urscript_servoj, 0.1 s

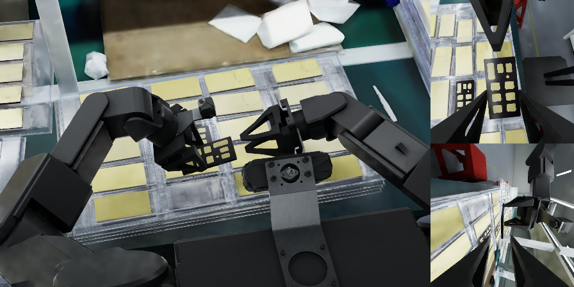R joints -38 28 49 -73 58 5 -60, 471 -41 116, -2 96 -27, 2 27 96, 35. L joints 48 -23 -49 69 55 -62 -60, 463 53 107, -3 -61 -79, -100 4 1, 54. Camera -355 150 1170, 62 -10 -78, -16 -99 0
servoj([-0.6708, 0.4823, 0.8510, -1.2780, 1.0071, 0.0856, -1.0485]) # right
rq_move(166) # right
servoj([0.8435, -0.4019, -0.8559, 1.2086, 0.9556, -1.0791, -1.0543]) # left
rq_move(118) # left

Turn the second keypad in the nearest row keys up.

servoj([-0.6708, 0.5181, 0.8314, -1.2977, 0.9917, 0.0731, -1.0672]) # right
rq_move(163) # right
servoj([0.8355, -0.4265, -0.9029, 1.2411, 0.9395, -1.0318, -1.1380]) # left
rq_move(147) # left
